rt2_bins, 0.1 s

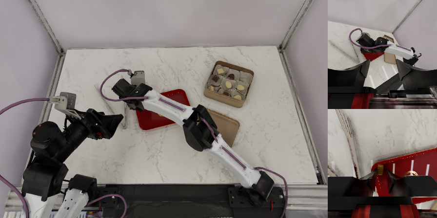R 402 138 22, 65 1 -76, 4 -100 2, 29. L 183 194 312, 85 -51 -13, -38 -78 50, 87. Camera -169 7 955, 50 3 -86, 0 -100 -3

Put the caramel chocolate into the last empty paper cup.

0 128 128 128 128 128 128 233 128 128 128 128 128 128 0
